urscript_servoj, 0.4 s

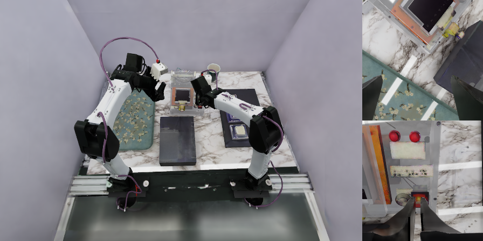R joints 34 110 86 -27 26 27, 427 -74 126, 71 -3 -71, -4 -100 1, 7. L joints -12 99 95 -47 32 31, 409 151 231, 43 -62 -66, -81 -58 2, 88. Camera -111 45 851, 49 -1 -87, -1 -100 0
servoj([0.6011, 1.9137, 1.5072, -0.4771, 0.4467, 0.4796]) # right
rq_move(235) # right
servoj([-0.2026, 1.7213, 1.6627, -0.8128, 0.5653, 0.5375]) # left
rq_move(1) # left

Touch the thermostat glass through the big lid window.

servoj([0.5856, 1.8213, 1.5062, -0.5636, 0.4311, 0.4727]) # right
rq_move(17) # right
servoj([-0.1976, 1.7227, 1.6674, -0.8191, 0.5669, 0.5454]) # left
rq_move(0) # left
